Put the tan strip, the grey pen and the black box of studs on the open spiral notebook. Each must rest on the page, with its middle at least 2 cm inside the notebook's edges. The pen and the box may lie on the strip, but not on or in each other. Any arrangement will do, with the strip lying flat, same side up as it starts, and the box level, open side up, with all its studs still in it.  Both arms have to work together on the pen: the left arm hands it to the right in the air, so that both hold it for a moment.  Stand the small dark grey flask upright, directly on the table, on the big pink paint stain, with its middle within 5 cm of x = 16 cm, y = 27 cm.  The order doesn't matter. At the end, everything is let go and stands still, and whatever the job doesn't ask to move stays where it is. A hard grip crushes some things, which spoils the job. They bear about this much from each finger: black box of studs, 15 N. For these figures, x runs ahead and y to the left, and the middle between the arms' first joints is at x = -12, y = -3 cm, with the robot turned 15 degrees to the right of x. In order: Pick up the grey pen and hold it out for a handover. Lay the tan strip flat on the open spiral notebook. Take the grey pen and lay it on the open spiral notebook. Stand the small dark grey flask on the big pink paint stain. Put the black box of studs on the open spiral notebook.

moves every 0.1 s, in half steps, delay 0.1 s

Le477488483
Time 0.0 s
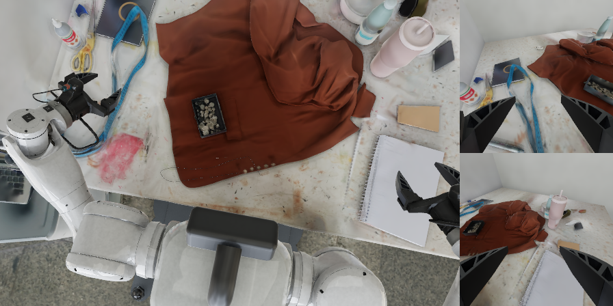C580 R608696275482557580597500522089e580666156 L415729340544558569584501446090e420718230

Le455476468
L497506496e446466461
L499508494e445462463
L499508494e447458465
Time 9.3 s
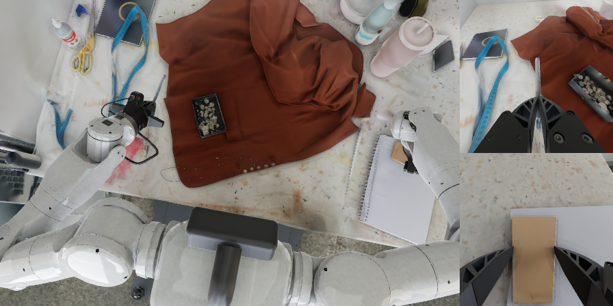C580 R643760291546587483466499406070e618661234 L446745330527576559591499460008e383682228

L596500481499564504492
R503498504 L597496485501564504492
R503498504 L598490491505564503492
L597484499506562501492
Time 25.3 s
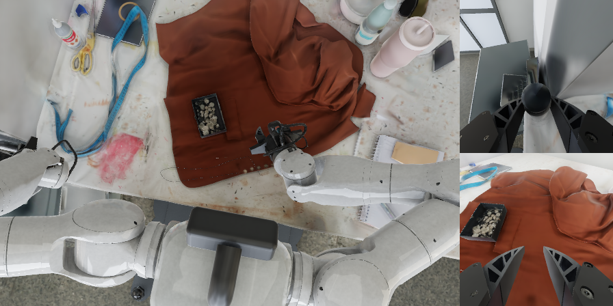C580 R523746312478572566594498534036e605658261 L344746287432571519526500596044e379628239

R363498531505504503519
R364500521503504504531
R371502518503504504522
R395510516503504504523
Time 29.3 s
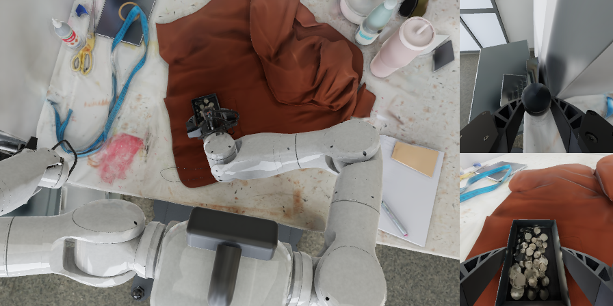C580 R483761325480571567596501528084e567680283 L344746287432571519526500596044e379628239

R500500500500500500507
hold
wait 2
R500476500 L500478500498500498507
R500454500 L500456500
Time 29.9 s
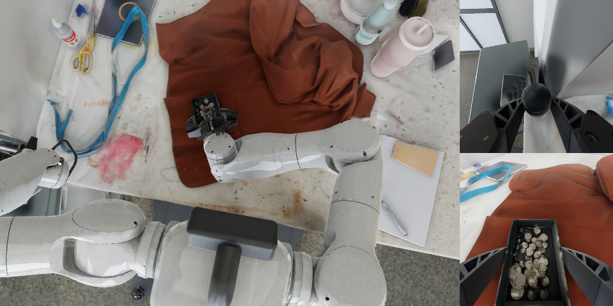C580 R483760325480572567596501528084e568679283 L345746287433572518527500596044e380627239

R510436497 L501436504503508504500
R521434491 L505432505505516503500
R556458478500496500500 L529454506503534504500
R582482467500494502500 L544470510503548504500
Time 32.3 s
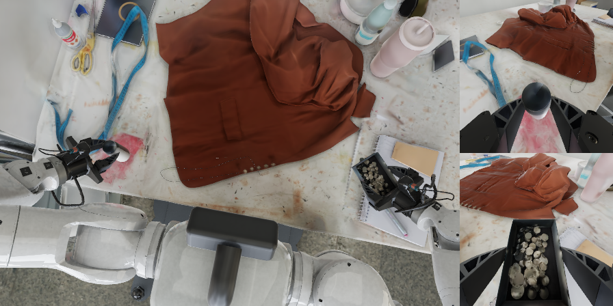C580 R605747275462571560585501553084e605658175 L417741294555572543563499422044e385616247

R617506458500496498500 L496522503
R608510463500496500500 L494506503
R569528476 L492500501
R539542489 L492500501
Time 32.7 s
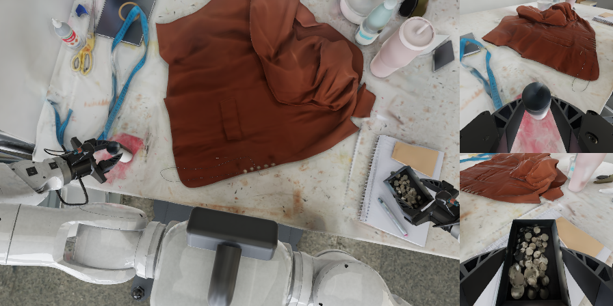C580 R631749265460571558583501556084e609659181 L418746295556571543563498422044e383621249

R511544494 L492500501
R504540499 L492500501
R498522502 L494500501
R500506502 L494500501
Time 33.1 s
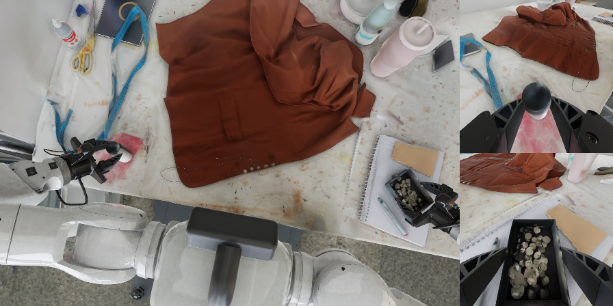C580 R634757264460572557583501556084e612660187 L418746295556571543562498422044e383621249

L496500503
L496500503
hold
hold
R498500502502498500514 L498500500502500502528
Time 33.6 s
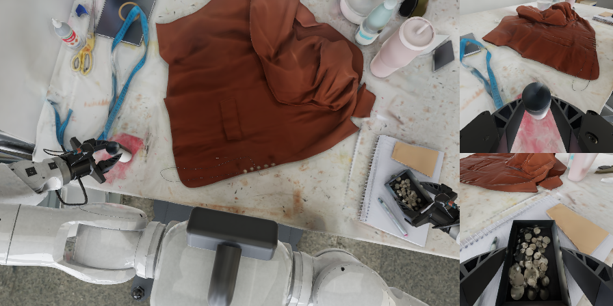C580 R634757264460572557583501556084e612660188 L418746295556571543562499422044e383621248

R498500500502498500506 L498500500502500502528
L502498500500500500517
L504498501
L504498501
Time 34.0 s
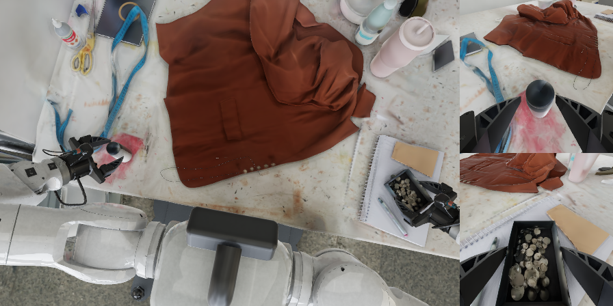C580 R634757264460571557582500557089e612660188 L417746295554572544563500422071e383621248

hold
hold
R503482495 L493478495
R505464493 L486456488
R509436489 L473432481
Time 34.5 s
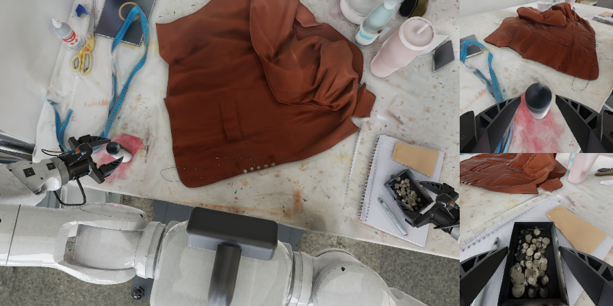C580 R634755264460571557582500557089e612660186 L417743294555571543562500422071e385618248

R510418485 L469418478
R516412482 L465408479
R516414482 L467402478
R512434486 L472422484
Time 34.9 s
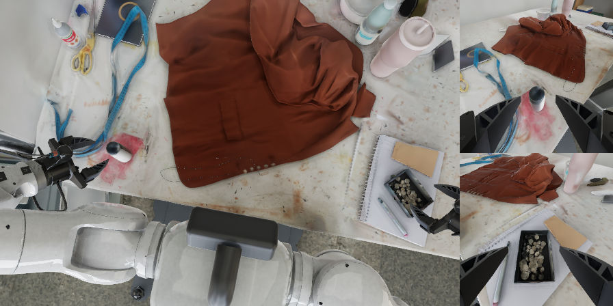C580 R636739260460571557582501557089e607658179 L412726290556571543562499422071e394605244

R509454491 L478444489e531470449
R503480494 L491472495e510490456
R502494498 L497488506
R498502498
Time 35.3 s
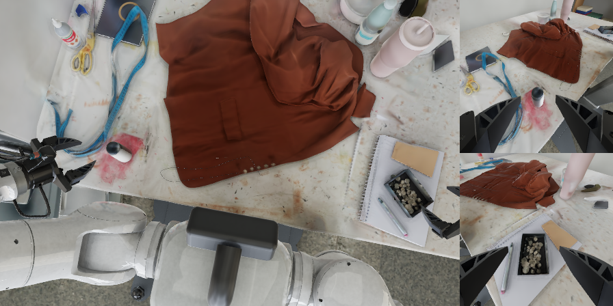C580 R638731259460571558582500557089e605657176 L409716288555572543562500422071e400598237

hold
hold
hold
hold
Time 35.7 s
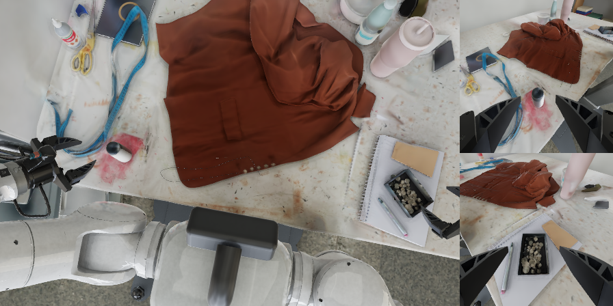C580 R638731259460571558582500557089e605657176 L409716288555572543562500422071e400598237

hold
hold
hold
hold
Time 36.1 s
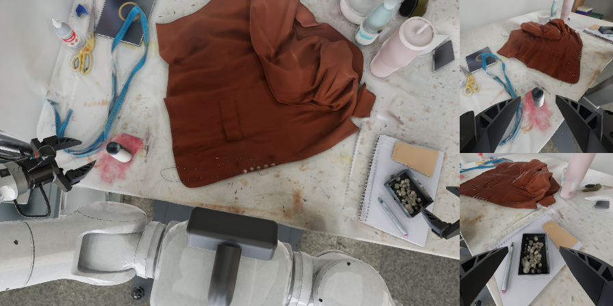C580 R638731259460571558582500557089e605657176 L409716288555572543562500422071e400598237

hold
hold
hold
hold
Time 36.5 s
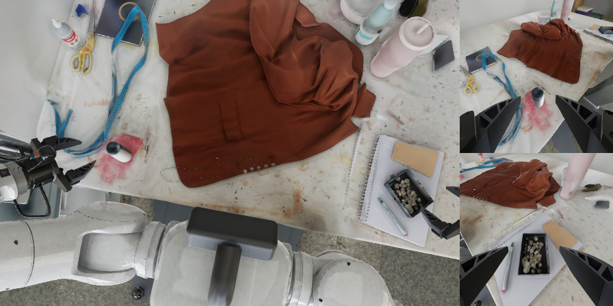C580 R638731259460571558582500557089e605657176 L409716288555572543562500422071e400598237

done
